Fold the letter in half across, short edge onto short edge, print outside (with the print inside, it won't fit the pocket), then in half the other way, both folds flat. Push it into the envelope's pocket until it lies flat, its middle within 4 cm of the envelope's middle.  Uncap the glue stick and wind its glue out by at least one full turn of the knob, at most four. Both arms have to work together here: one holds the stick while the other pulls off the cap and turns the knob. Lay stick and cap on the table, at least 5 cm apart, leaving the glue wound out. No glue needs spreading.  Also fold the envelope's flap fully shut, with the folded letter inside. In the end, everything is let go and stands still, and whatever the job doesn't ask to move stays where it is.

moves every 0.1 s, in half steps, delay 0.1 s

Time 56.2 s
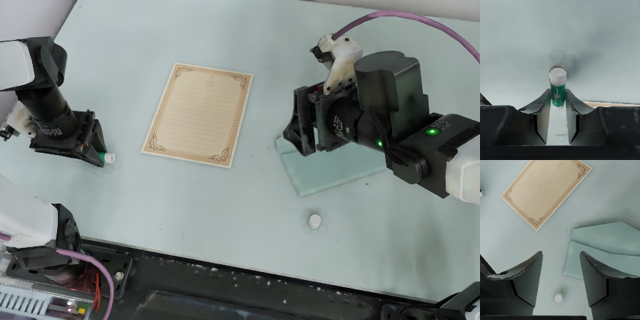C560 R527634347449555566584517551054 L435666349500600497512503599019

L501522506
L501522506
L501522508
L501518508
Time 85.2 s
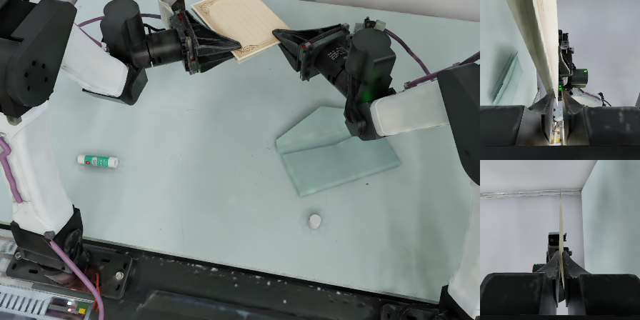C560 R521629395448506585502600495003 L502628385595503531502400504011

R518484509507504503500 L437536532504458499528
R516480509507504505500 L442552551502452500521
R509482506507502503500 L459540550504460499514
R496492501 L468534559508462499520
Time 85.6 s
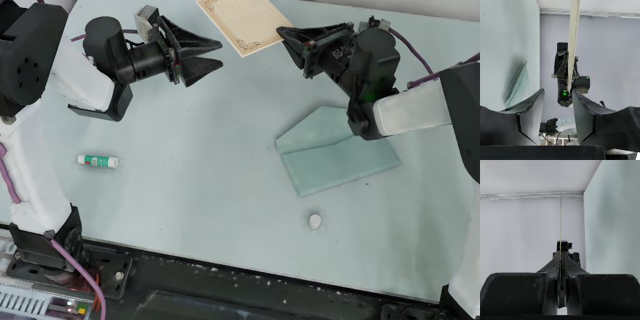C560 R524628396450503587501600497001 L493634388588504547502400506040

R491500498 L472528566510460498519
R491502498 L475518560512466498514
R494502499 L481514575512462498500
R494502499 L488498588514458497500
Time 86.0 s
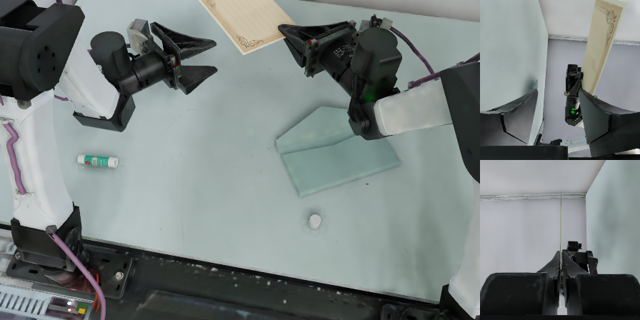C560 R524627396451502587500600498001 L490643395578507562503400509059

R496502499 L494482576516466497500
R496502501 L500470577516464497500
R496502501 L508460574514462497500
R496502501 L509444570512458498500
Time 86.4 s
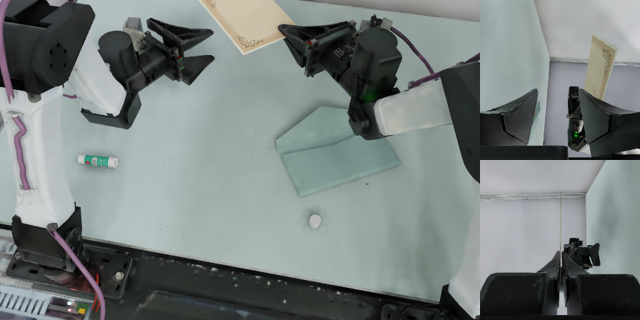C560 R524627396451502587500600498001 L488643407564505576502400505059

R496502499 L507438560508456499500
R496504499 L502430530504460499500
R498506498 L500406512508464499500
R498504498 L506398489511474496500
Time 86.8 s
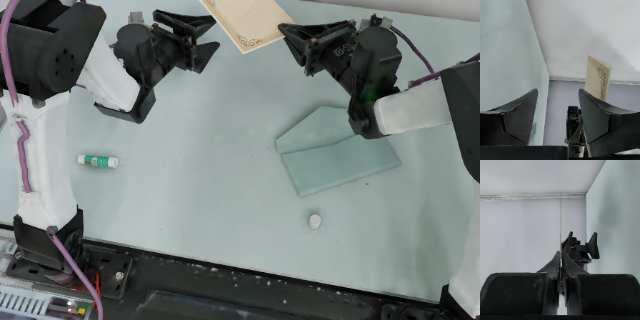C560 R524627396451502587500600498001 L491641412551508585503400507059

L511416470509480496500
L514456457504488497496
L514480457500492500500
L513484463
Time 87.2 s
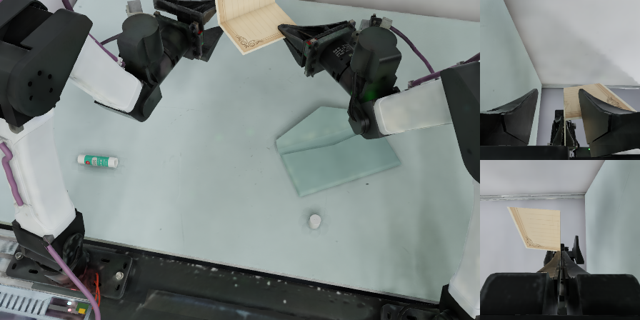C560 R524627396451503587501600497001 L493630408544504590502400503057

L507478474
L506472479507498497494
L506470479507498495494
L508472476507500495500
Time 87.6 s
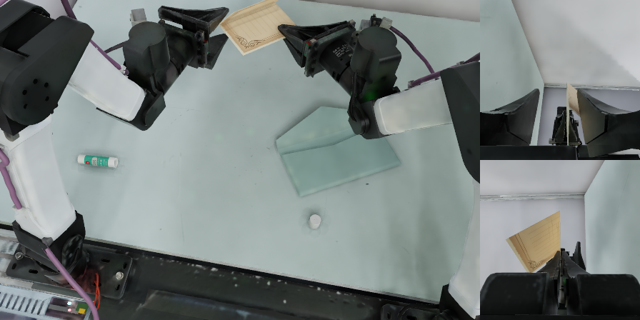C560 R524627396451503587501600497001 L495632404542507590503400506052

L512468475507500495500
L510464476509500494500
L510462478509500494500
L507464480509500494500
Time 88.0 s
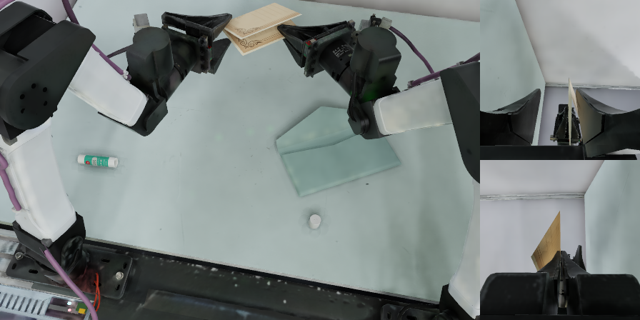C560 R524627396451503587501600497001 L497632401542507590504400506050

L504466487509500494494
L500468490509500494494
L500468492509500494488
L500468492509502494488
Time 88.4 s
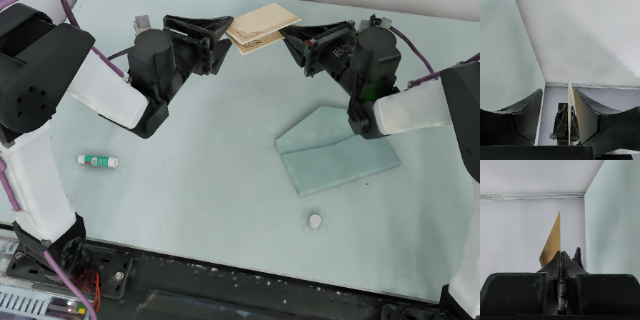C560 R524627396451503587501600497001 L497632400542507591504400506044

L502466491509502494488
L502468491509502494488
L503474493507502495488
L502484498505502495488
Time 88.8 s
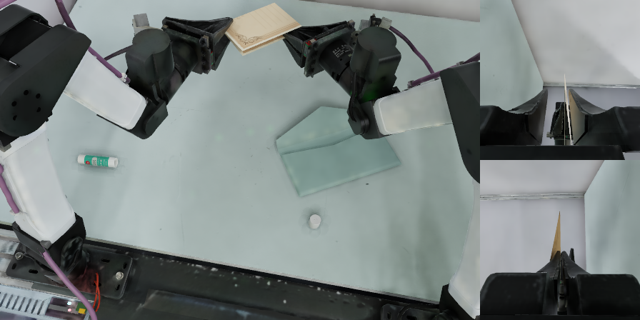C560 R524627396450503587501600497001 L497629399542505591503400504027

L500494500502500498488
L500498500502500498489
L500502500500500500491
L500504500500500500493
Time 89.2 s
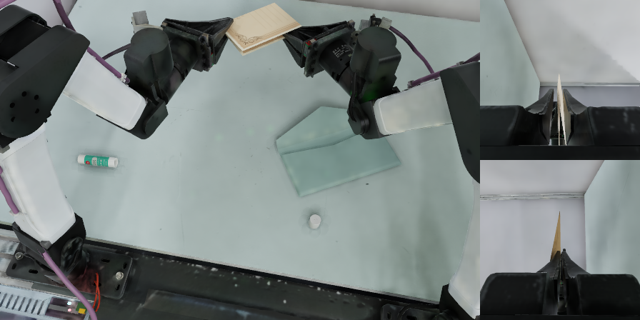C560 R524627396450503587501600497001 L497627399542502591501400502010

L500506502498500500495
L500504502498500500495
L500504502
L500504502
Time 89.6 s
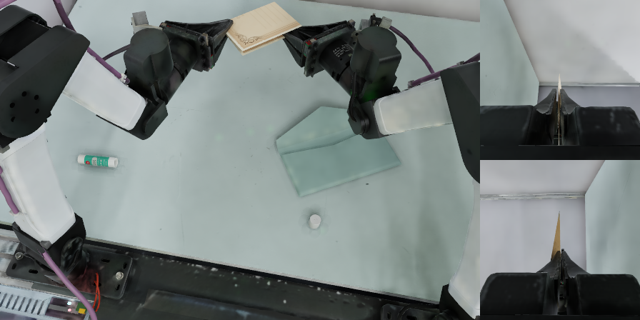C560 R524627396450503587501600497001 L497627399542502591500400502003

L500504502
L500504502
L500504502500500502504
L500504502
L500504502
L500504502
L500504502
L500504502
L500504502
L500504502
L500504502
L500504502
L500504502
L500504502
L502504500
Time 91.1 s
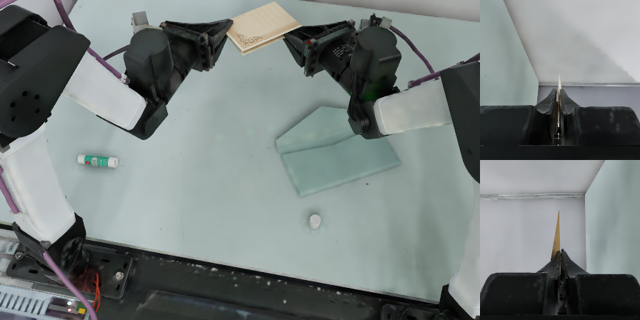C560 R524627396450503587501600498001 L497627399542502591500400502003

hold
hold
R500504500500500500510
R500506500500500500510
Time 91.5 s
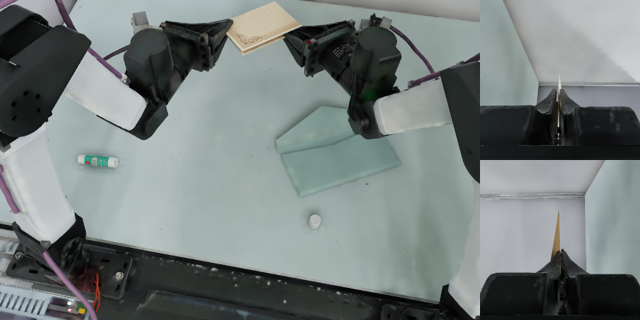C560 R524627396450503587501600498001 L497627399542501591500400501004

R507506497498500500508 L500504500
R513506492 L500510500
R533506482 L500510500
R552504472 L500510500
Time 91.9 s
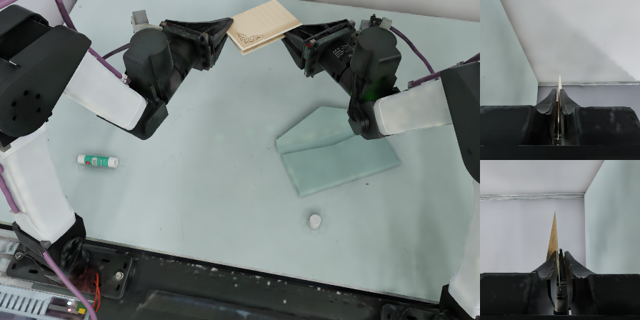C560 R524628396451503587501600497010 L497627399543500590501400500004

R565498455501496494500 L496504503
R578492449504494487500 L491496506
R574494450503490475507 L480494514500492498500
R565498455504488465506 L478494514500490498500
